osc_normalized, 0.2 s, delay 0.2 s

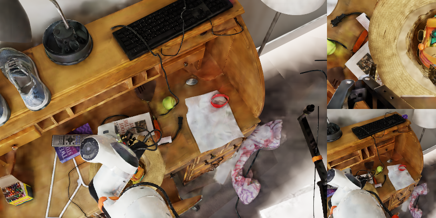R 620 -209 173, 4 -40 -92, -23 89 -40, 74. Camera 255 -60 1403, 30 -27 -91, -66 -75 0

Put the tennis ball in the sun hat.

[0.064, -0.150, -0.007, -0.056, -0.015, 0.036, -0.75]
